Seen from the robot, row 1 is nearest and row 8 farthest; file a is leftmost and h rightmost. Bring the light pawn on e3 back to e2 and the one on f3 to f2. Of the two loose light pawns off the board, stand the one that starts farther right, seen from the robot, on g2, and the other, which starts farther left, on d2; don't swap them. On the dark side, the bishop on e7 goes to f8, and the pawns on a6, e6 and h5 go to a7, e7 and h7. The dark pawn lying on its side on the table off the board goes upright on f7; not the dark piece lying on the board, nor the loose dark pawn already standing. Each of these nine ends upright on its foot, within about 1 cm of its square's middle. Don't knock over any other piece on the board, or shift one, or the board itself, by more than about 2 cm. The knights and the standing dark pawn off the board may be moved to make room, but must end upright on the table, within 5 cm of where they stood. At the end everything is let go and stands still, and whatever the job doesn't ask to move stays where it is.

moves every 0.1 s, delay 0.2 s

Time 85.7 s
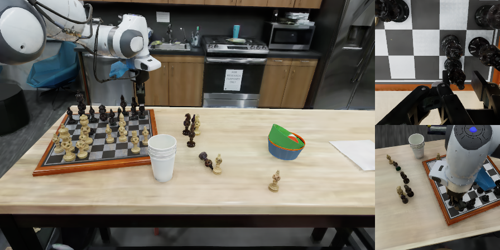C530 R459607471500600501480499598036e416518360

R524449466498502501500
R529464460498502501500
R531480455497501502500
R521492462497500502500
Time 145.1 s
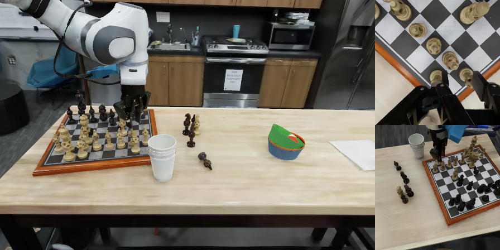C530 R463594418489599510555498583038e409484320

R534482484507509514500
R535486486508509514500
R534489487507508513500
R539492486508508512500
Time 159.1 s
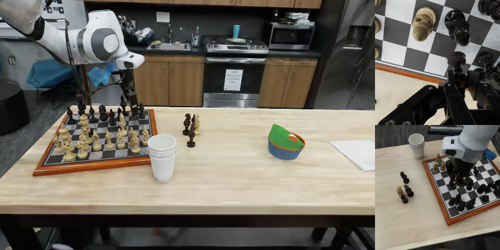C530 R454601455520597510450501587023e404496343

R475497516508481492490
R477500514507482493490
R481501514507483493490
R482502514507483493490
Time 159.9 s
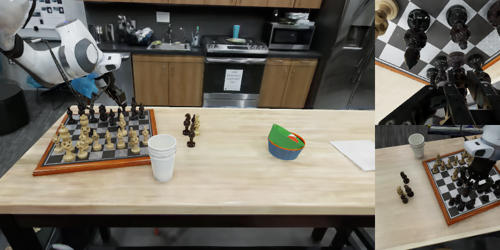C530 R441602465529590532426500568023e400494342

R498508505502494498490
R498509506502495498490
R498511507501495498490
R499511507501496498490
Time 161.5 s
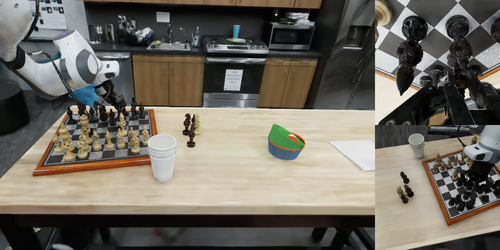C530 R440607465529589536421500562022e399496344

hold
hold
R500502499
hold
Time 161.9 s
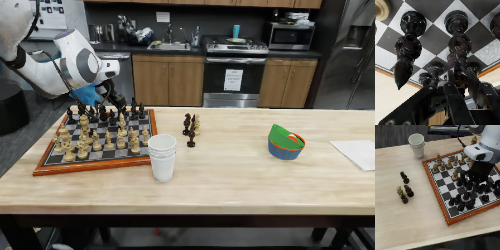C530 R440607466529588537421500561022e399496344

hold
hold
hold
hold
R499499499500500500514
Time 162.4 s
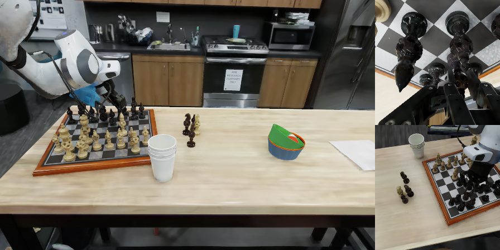C530 R440607466529588537421500562022e399496344

R499499499500500500512
R499494499500500500512
R499490499500500500505
R499482498498504502500
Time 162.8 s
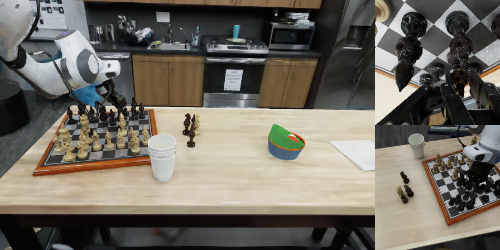C530 R440607466529588537421500562032e399496344

R498477496496507503500
R496475492493512506500
R494475489491516508500
R493479486490520510500
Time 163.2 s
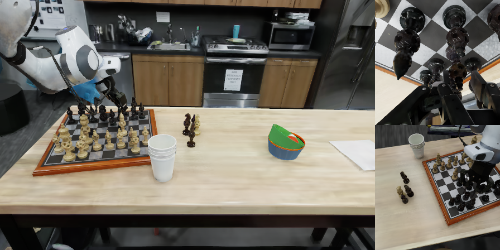C530 R441605467529589535423500564034e399496344

R492483485491522511500
R492487484491523511500
R492490484492524512500
R492492484492524512500
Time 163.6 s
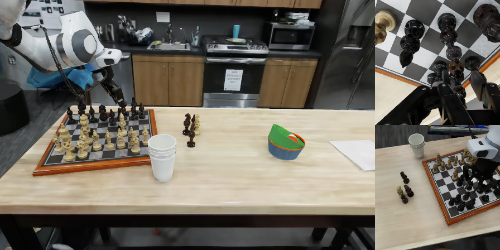C530 R438599464524595520435500576034e399495343

R493494484493524512500
R496496489495519508500
R496498491496518507500
R496500492496517507500
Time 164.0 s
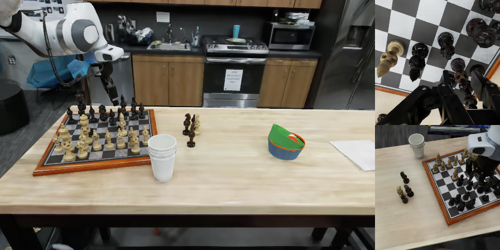C530 R435596459514599509452499587034e399495343

R496500491496517508500
R497500491496517508500
R498499491496517507500
R497499491497517507500
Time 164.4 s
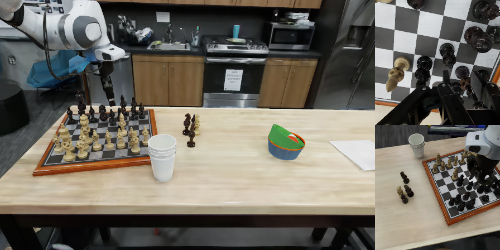C530 R433596457507600504463499593034e400495343

R498500494497514505500
R500500496498510502500
R501500497498507501500
R502500498498506500500
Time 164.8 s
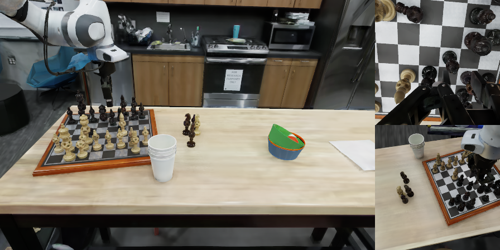C530 R432596455500600501474499597034e401495343

R502500498498506500500
R503501498499505499500
R502501499499504499500
R502501499
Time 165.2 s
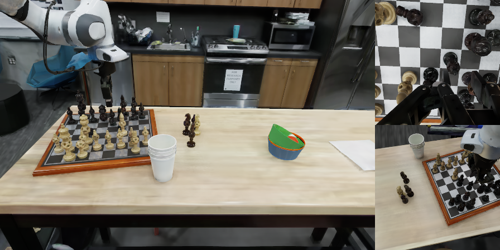C530 R432595454499600501477499597034e401495343

R502500499
R502500499
R502499499
R502500499
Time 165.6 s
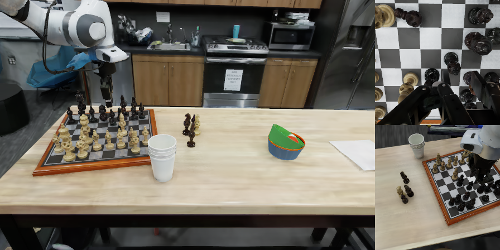C530 R432596454499600500480500598034e401496343

hold
R502506499
R501512500
R501522500
R501529500
R501531502
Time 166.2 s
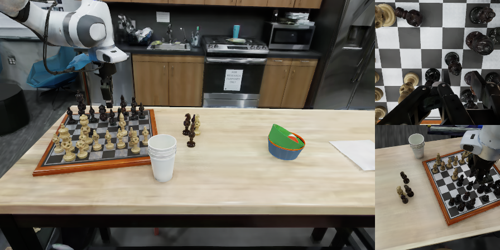C530 R432596454499600500480500598034e401496344

R501529502
R500523502
R499518501503500500500
R499510501503500500500
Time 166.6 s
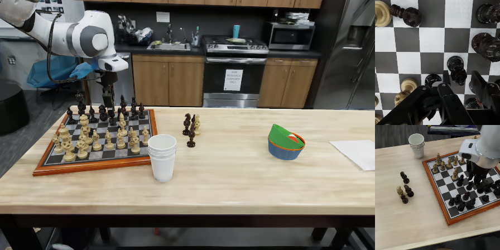C530 R433605454500600497480503598034e401499347

R498506500503500500500
R498503500504500501500
R498502500504500501500
R498502500503500501500
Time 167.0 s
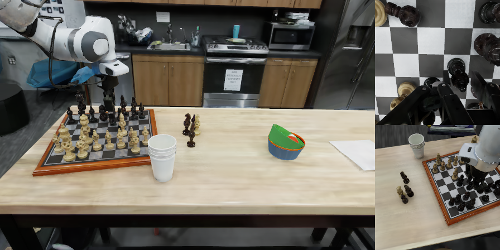C530 R433608454500600497480503598034e401500348

R498502499503500501500
R497501499503500501466
R497499498502500501466
R497497497501500501470
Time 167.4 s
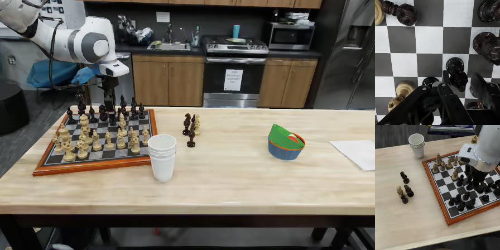C530 R433608455500600498480502598034e401500348

R497496497501500501478
R498492498501500501478
R498489499500499501478
R498484506
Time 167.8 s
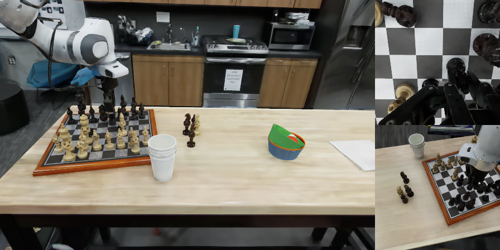C530 R433609454500600500480500598022e401499348

R497480513
R495483520
R495487524
R496494523
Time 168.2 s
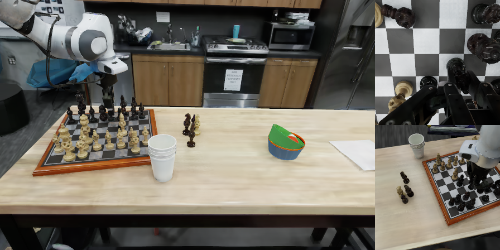C530 R432605456500600502480498598022e401498346

R499504521497500500490
R501513518497501499490
R501516516496501499490
R501514514496501499490
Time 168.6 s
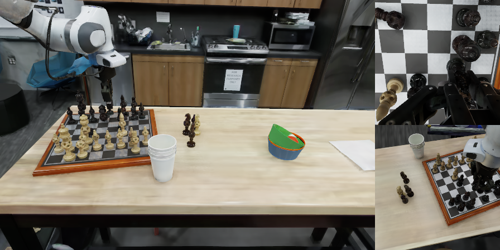C530 R430601460499600503479497598022e401499347

R502513512497501500490
R502512510
R502512509
R503511509
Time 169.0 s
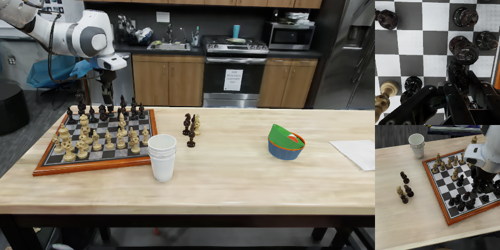C530 R430604461499600502479498598022e401501350

R503511509
R503509510
R503507510
R503506511
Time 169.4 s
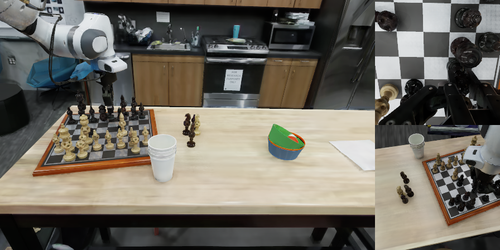C530 R430606461499600501479499598022e401502350

R503505511
R503505511
R502505510
R502502508
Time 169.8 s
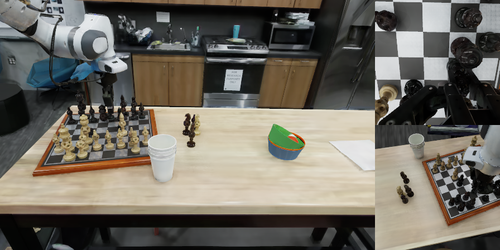C530 R430607461499600501479499598022e401503351

R501498506
R500495503
R500494501
R499495499
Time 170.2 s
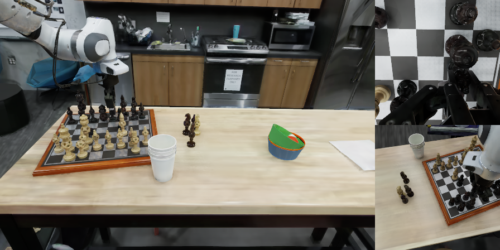C530 R430609464499600500479500598022e401505354

R500498498
R500500497
R500500497
R499500497
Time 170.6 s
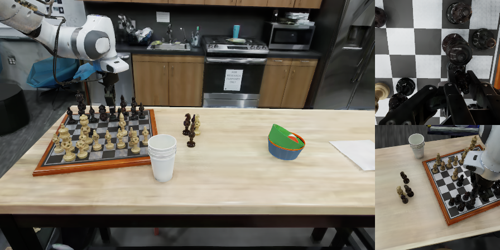C530 R430608464499600500479500598022e401505354

R499500497
R499500497
R499500497
R499500497
R499500497
R499500497
R499499498
R499498499
R500498499
R500498499
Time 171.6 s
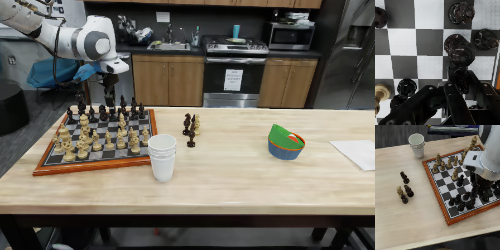C530 R430608464499600499480500598022e401505354

hold
hold
hold
hold
R500501502
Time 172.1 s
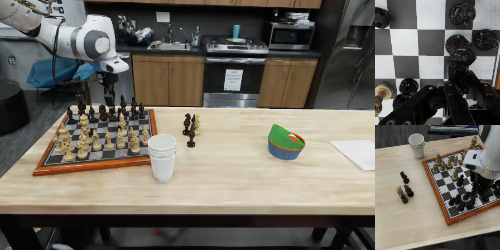C530 R430608463499600500480500598022e401505353

R500501502
R500500502
R501500502
R501500502
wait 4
R501501500500500499514
R501500500500500499514
R501495500500500499514
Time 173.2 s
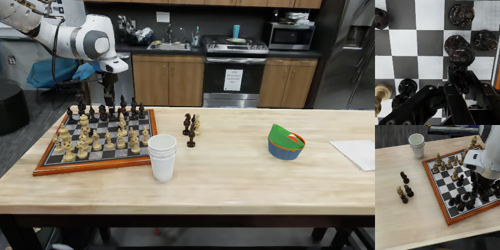C530 R430608464499600500479500598022e401505353

R501490500500500499507
R501476500
R501463499
R501445498
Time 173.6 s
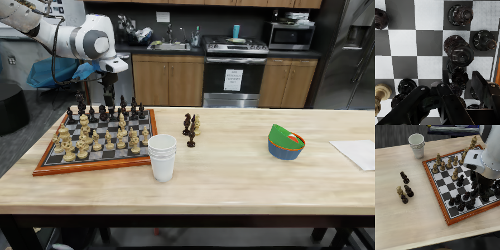C530 R430607464499600500479499598036e401505353

R501432496
R502427496497500499540
R503427496497500499540
R504443496497500499540
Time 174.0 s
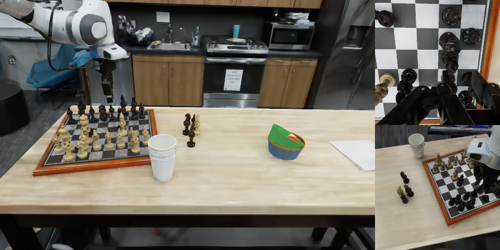C530 R429593465498600503479497598038e401501349

R504458497496501498540
R505478497496501498531
R505490498496501498522
R505497498496501498513
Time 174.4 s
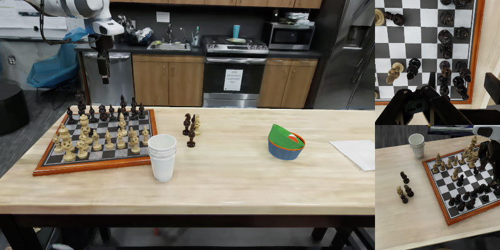C530 R429575464498600503479496598071e401498346

R505499498496501498500
R505499499497500498500
R505499499497500498500
R505499501497500498500
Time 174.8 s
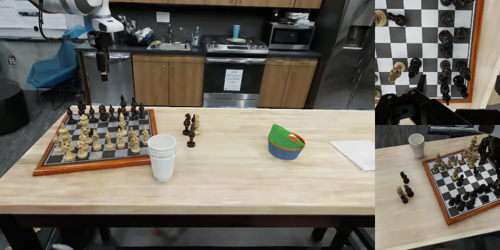C530 R429574464498600502479497598089e401498346

R504500502
R503501503
R502502503
R501501501
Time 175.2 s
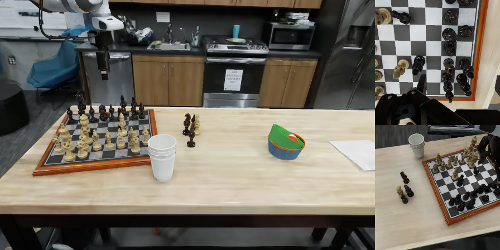C530 R430573463499600500479500598089e401498347

hold
hold
R499499499
R499499499
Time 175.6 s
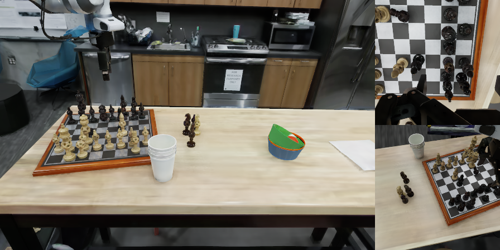C530 R431574464500600499479501598089e401500348

R499499499
R499499499
R499499499
R499499499
R499499499
R499499499
R499499499
R499499498
R499499499
R499499499
R499499499
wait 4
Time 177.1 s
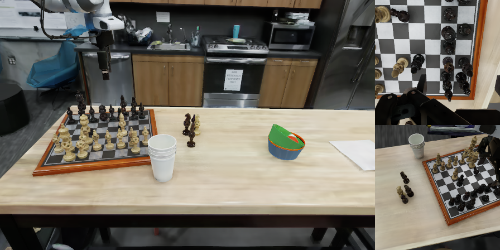C530 R430574464500600500479500598089e401499348

done
